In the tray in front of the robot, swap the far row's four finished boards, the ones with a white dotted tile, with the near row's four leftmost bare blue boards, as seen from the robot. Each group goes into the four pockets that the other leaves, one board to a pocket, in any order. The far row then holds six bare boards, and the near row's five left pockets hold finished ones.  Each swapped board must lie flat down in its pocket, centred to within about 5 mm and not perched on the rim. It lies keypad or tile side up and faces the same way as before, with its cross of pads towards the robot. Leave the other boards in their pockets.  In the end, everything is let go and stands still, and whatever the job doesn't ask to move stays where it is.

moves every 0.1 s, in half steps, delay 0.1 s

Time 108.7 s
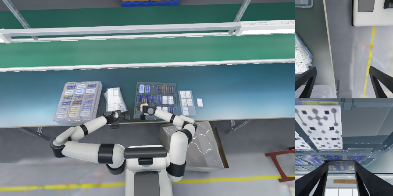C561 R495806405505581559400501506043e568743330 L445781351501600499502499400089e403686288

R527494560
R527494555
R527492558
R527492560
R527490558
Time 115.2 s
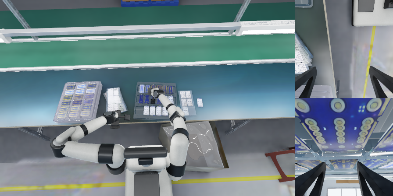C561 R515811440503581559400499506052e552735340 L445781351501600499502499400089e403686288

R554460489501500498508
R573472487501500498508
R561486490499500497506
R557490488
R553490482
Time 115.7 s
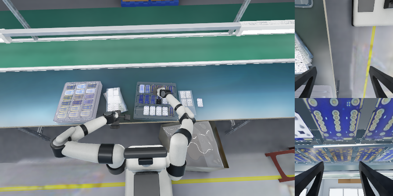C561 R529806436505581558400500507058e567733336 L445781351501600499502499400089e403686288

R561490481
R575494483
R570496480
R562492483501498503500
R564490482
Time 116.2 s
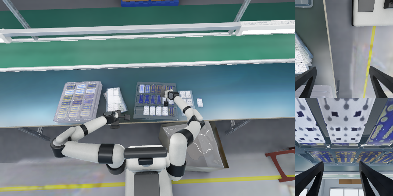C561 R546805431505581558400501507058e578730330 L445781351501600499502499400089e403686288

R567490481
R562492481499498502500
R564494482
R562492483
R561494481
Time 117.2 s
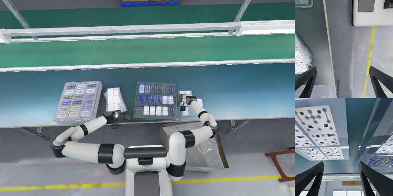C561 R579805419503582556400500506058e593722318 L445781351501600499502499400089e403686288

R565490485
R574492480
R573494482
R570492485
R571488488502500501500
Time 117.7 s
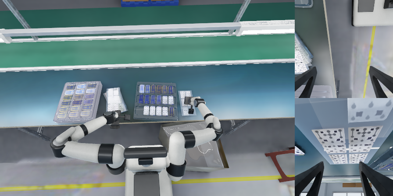C561 R596807412503584555400500505058e596720314 L445781351501600499502499400089e403686288

R572486488
R571488488
R562494488
R548494492502498501500
R537494498
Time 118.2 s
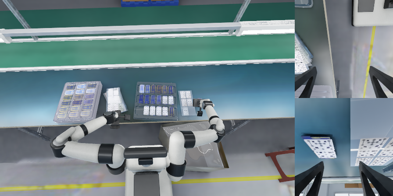C561 R612807407503584554400500505058e598719312 L445781351501600499502499400089e403686288

R529492501
R513492504
R510494507
R512496508
R513496506
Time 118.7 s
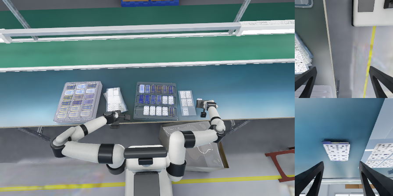C561 R619807406504584554400501506058e598720312 L445781351501600499502499400089e403686288

R503498508
R497494512
R496496513
R494500513e500516500
R494504513e500520500
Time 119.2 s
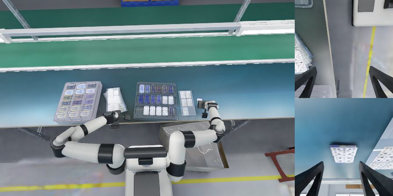C561 R621809406504583555400501506058e598722312 L445781351501600499502499400089e403686288

R491508505
R489504504
R489494508
R492490512
R493490510
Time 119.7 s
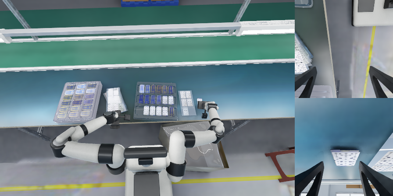C561 R621811405504584555400501506058e598724312 L445781351501600499502499400089e403686288

R490490511
R495494506
R496496505
R496498503
hold
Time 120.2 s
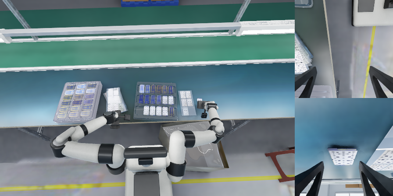C561 R620810406503584555400500505058e598724313 L445781351501600499502499400089e403686288

hold
R498506504
R496512507
R494512508501498503500
R496512503
R502512501
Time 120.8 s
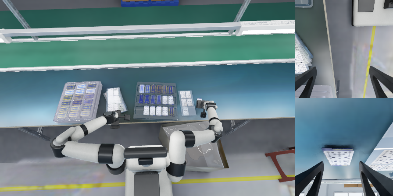C561 R618811408501583555400499504058e596726314 L445781351501600499502499400089e403686288

R502512501
R501512498
R503508499
R504506502
R504504502
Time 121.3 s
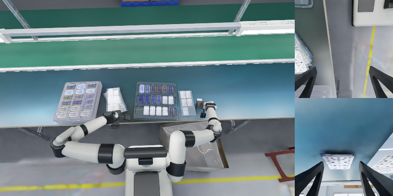C561 R618814408501584555400499504058e596727315 L445781351501600499502499400089e403686288

hold
hold
hold
hold
hold
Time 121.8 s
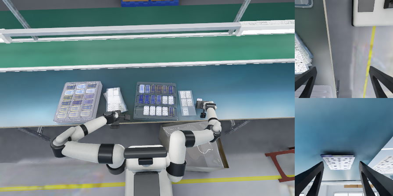C561 R618814408501583555400499504058e596727315 L445781351501600499502499400089e403686288

hold
R503488499500500500492
R503476499500500500492
R504454500501500498494
R501442498
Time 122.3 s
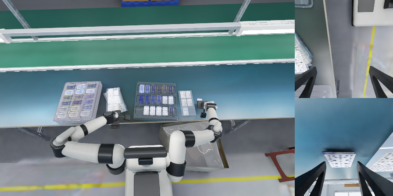C561 R618811407500583556400498504051e597726314 L445781351501600499502499400089e403686288

R504456500499500497509
R509478500499502497509
R503504495496502498506
R500516491
R499514493
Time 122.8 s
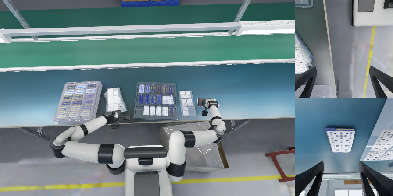C561 R619804409501582557400499504058e598721312 L445781351501600499502499400089e403686288

R497514496
R502516496
R503518495
R500516496
R501508498
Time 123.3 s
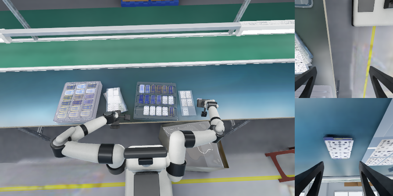C561 R618808408502583555400499504058e598723313 L445781351501600499502499400089e403686288

hold
hold
hold
R503510499
R504518497
R503524495
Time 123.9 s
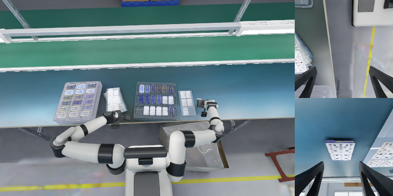C561 R619809408503583556400500504058e597724313 L445781351501600499502499400089e403686288

R498522495
R498510499
R498508499
R497508501
R498512499
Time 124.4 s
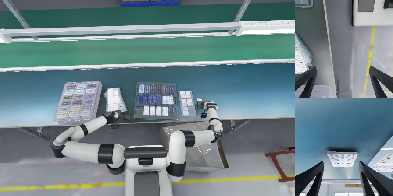C561 R620813407503583556400500504058e596727314 L445781351501600499502499400089e403686288

R496512500
R498510499
R497506501
hold
hold
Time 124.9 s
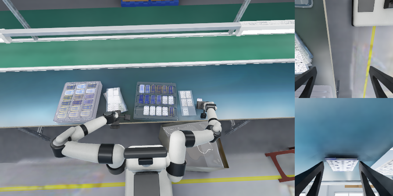C561 R619815407503583555400500504058e596728315 L445781351501600499502499400089e403686288

hold
hold
R500500500500500500480
R501500498498500499480
R500500500500500500489
R500500500
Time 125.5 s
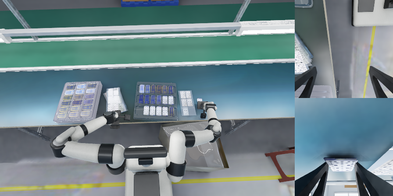C561 R619815407502583555400500504043e596728314 L445781351501600499502499400089e403686288

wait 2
R500500500498500499506
R501498498
R501490498
R499482497
R501472498
R501468498
R488464497
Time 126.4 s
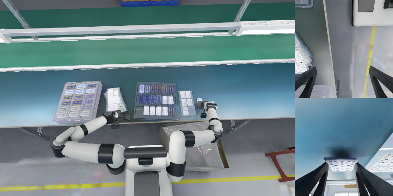C561 R619811407501583555400499504043e597725313 L445781351501600499502499400089e403686288

R472466493
R450476489
R440484486
R454490489
R453492492
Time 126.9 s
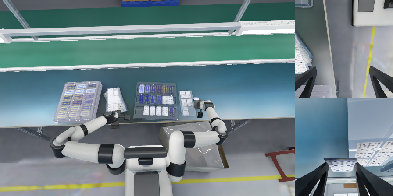C561 R606806405501584554400498503043e600718309 L445781351501600499502499400089e403686288

R444492493
R427498489
R453498495
R459496493
R451496492
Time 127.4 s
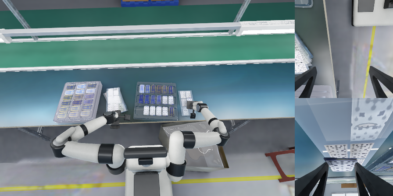C561 R594806403503584555400500505043e601716307 L445781351501600499502499400089e403686288

R423498489
R449498495
R453496495
R442496492
R421498488
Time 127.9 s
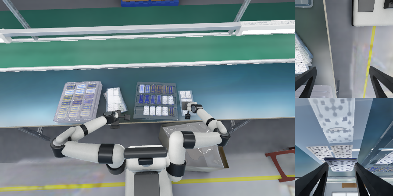C561 R580805401503584554400500505043e601715306 L445781351501600499502499400089e403686288

R449500495
R452498494
R440498491
R419498487
R443498494
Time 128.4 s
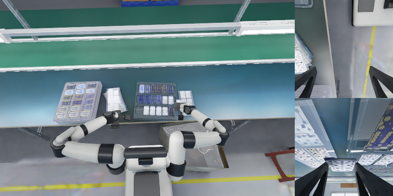C561 R565805399503584554400500505043e600716307 L445781351501600499502499400089e403686288

R447498494
R442498492
R420500486
R440498491
R448498493
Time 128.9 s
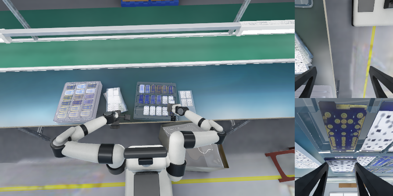C561 R550805397501584555400499504043e598720310 L445781351501600499502499400089e403686288

R443500490
R416500486
R441498489
R447500490
R444502488
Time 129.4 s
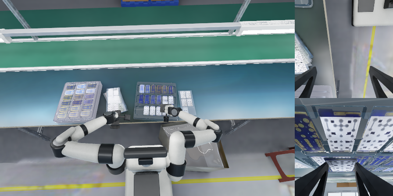C561 R539805396503583555400500505043e595724314 L445781351501600499502499400089e403686288

R418502485
R441498489
R445498489
R442502487
R418504482
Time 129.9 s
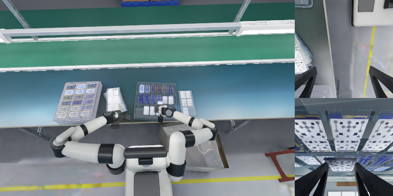C561 R524804394503583555400501505043e591729317 L445781351501600499502499400089e403686288

R444502486
R450502489
R444500491
R418500485
R446502487
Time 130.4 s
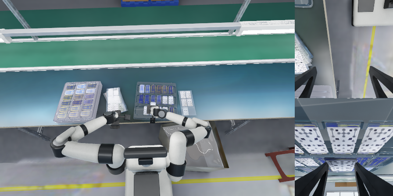C561 R508804392502583555400499504043e584736322 L445781351501600499502499400089e403686288

R454504489e474530507
R447504490
R424504483
R446498492
R461502494
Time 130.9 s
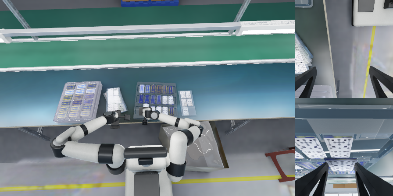C561 R494804389500584555400498504043e576743325 L445781351501600499502499400089e403686288

R464508491
R458506491
R460504491
R480506495
R487508494
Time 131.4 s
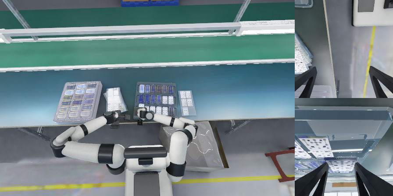C561 R486805389501583555400499504043e569746327 L445781351501600499502499400089e403686288

R487510494
R486512493
R487510494
R494506495
R500508496
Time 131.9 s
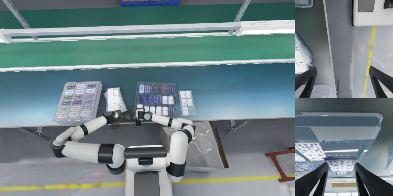C561 R483806388501583555400499504043e567748328 L445781351501600499502499400089e403686288

R502512496
R502516496
R498514495
R498508495
R497504496
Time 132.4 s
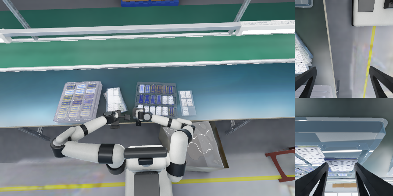C561 R484809388503584555400500505043e566748327 L445781351501600499502499400089e403686288

R497502496
R497502496
R497502496
R497502496
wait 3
R501506498
R501512498
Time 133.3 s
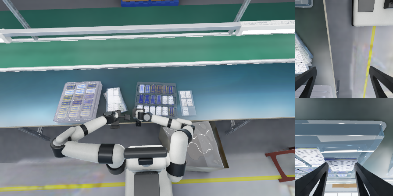C561 R484809388502583555400500505043e566749327 L445781351501600499502499400089e403686288

R502512496
R501510498
R500508500
R500512500
R501510498
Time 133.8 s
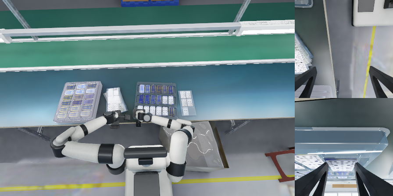C561 R484812388503583555400500505043e566749327 L445781351501600499502499400089e403686288

R501508498
hold
hold
hold
hold
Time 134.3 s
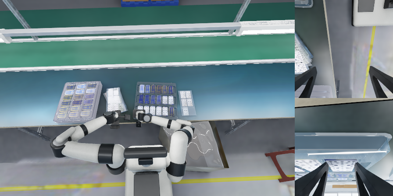C561 R484813387503583555400500505043e566750327 L445781351501600499502499400089e403686288

R500502500500500500514
R498500499500500500508
hold
hold
hold
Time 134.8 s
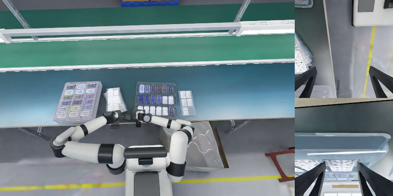C561 R484813387502583555400500505052e566750327 L445781351501600499502499400089e403686288

hold
R504498502
R505498504
R505484504
R503472504
R503460499
R504448502
R504424500
R505406498
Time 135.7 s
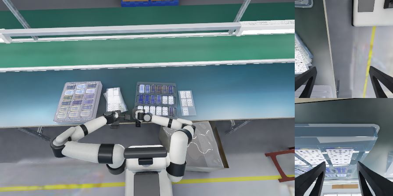C561 R484804385502585553400499505052e568746328 L445781351501600499502499400089e403686288

R504392497
R504394495
R507436499e512452517
R506474505e505466512
R509498504
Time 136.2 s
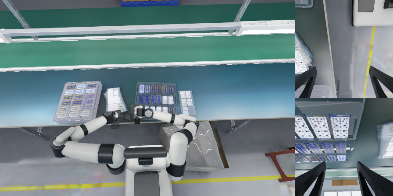C561 R483784385502583556400500504052e571738331 L445781351501600499502499400089e403686288

R505502503
hold
hold
hold
hold
